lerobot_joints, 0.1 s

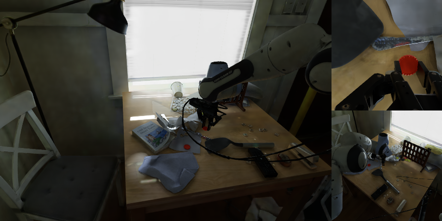R joints 3 47 -18 -89 18 134 68, 687 -140 46, 0 1 -100, 100 1 0, 30. Camera 282 607 646, 58 -62 -53, -72 -70 3
{"j1.pos": 2.9, "j2.pos": 47.0, "j3.pos": -17.6, "j4.pos": -89.2, "j5.pos": 18.0, "j6.pos": 133.5, "j7.pos": 68.0, "grip.pos": 34}

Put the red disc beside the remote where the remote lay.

{"j1.pos": 3.1, "j2.pos": 46.7, "j3.pos": -17.9, "j4.pos": -89.3, "j5.pos": 17.5, "j6.pos": 133.1, "j7.pos": 68.2, "grip.pos": 0}
